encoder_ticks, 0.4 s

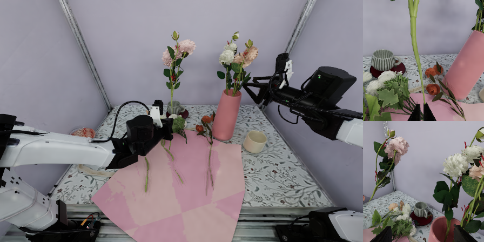R joints 11 69 53 20 -31 3, 368 -235 371, 74 67 5, 67 -74 0, 69. L joints -53 94 49 36 -27 -17, 339 65 219, 89 -44 -14, -41 -89 21, 4. Camera -91 8 579, 77 2 -64, 2 -100 -1
2172,2834,2652,2270,1693,2077,69,1440,3116,2601,2457,1740,1854,4

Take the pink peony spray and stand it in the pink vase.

2241,2895,2747,2264,1621,2108,70,1484,3226,2634,2764,1927,1946,0
